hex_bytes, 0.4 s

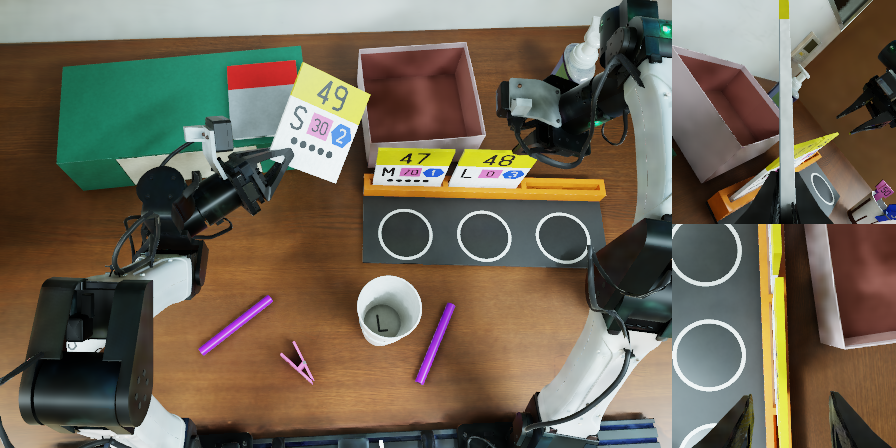R 277 709 403, -41 90 10, 5 -9 99, 35. L -65 705 373, 81 2 59, 43 -71 -56, 5. Camera 897, 1 93 36, 100 -1 0

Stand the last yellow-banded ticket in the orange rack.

800800800800800800A357359558B56B0770B3CFFF
